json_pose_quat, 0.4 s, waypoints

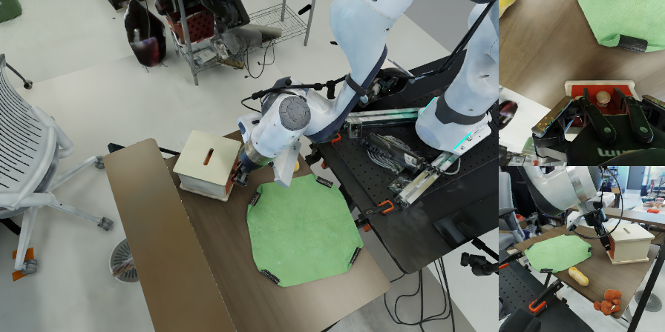R 622 -108 53, 27 -25 -93, 65 76 -2, 47. Camera 762 309 842, -19 -47 -86, -92 39 0
{"arm": {"position": [0.622, -0.108, 0.053], "rotation": [0.173, 0.337, 0.923, -0.074], "gripper": 0.047}}

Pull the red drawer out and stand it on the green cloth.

{"arm": {"position": [0.625, -0.105, 0.051], "rotation": [0.177, 0.336, 0.923, -0.064]}}
